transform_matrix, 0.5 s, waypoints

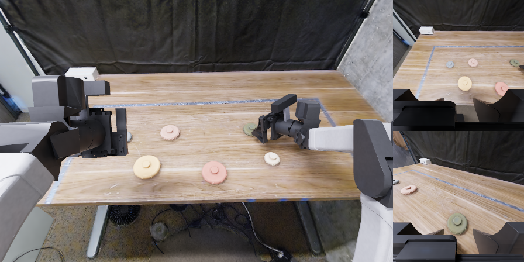R 554 -212 41, 76 50 -41, 55 -83 0, 74. L 337 252 229, 74 1 -67, 1 -100 -1, 74. Camera 15 49 626, 68 -2 -73, -4 -100 -1
right matrix: 0.341 0.551 0.762 0.554 0.223 -0.834 0.504 -0.212 0.913 -0.002 -0.407 0.041; gripper: 0.074
left matrix: 0.675 0.010 0.738 0.337 0.000 -1.000 0.013 0.252 0.738 -0.009 -0.675 0.229; gripper: 0.074

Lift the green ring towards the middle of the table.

right matrix: 0.341 0.586 0.735 0.582 0.241 -0.810 0.535 -0.191 0.909 -0.005 -0.418 0.013
left matrix: 0.675 0.010 0.738 0.337 0.000 -1.000 0.013 0.252 0.738 -0.009 -0.675 0.228
